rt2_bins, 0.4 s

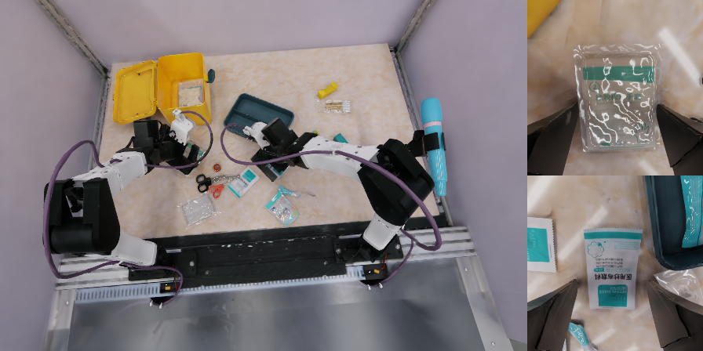R 295 -54 17, 34 35 -87, 72 -69 0, 85. L 351 244 18, 48 -41 -77, -64 -77 0, 92. Camera -36 -3 840, 34 -1 -94, -8 -100 -2

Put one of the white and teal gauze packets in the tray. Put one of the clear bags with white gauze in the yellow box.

0 128 128 128 128 128 128 19 129 128 128 128 128 128 0
